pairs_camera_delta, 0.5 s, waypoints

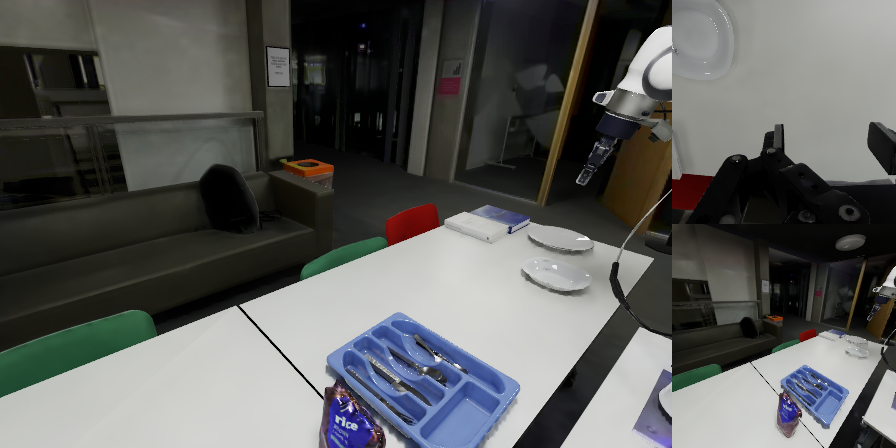R 640 -118 887, -17 82 55, -68 30 -67, 67. Camera 654, 3 -92 -38

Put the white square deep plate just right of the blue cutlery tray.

position x=+16 y=+151 z=+141 rotation rx=+12.4 ry=+18.4 rz=-18.8 grip=-40
